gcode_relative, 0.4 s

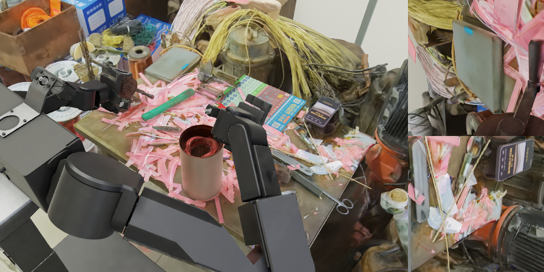R 434 -280 272, 77 -1 -64, 64 2 77, 99. L 436 227 147, 93 -1 -38, -38 1 -93, 99. Camera -156 -570 930, 54 42 -73, 61 -79 0

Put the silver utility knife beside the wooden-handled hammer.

T1 G91 G1 X42.5 Y-21.8 Z-28.2 A-1.0 B10.4 C-0.9 S99.3
